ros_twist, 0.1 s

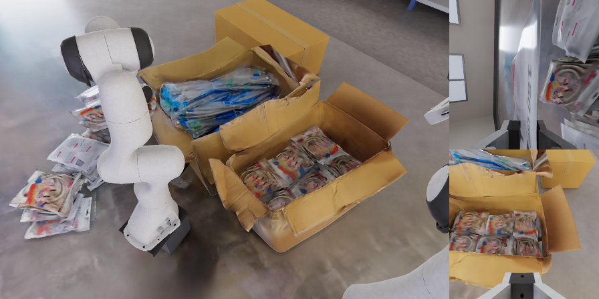R 618 -305 614, 17 44 -88, 93 -37 0, 0. L 264 869 399, -1 92 -40, -1 -40 -92, 6. Camera -297 -109 1257, 52 34 -78, 54 -84 0

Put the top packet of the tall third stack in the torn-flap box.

right_twist: {linear: {x: 0.000, y: 0.000, z: 0.000}, angular: {x: 0.00, y: 0.00, z: 0.00}}
right_gripper: {position: 0.000}
left_twist: {linear: {x: 0.003, y: -0.008, z: 0.008}, angular: {x: 0.00, y: 0.00, z: 0.00}}
left_gripper: {position: 0.000}
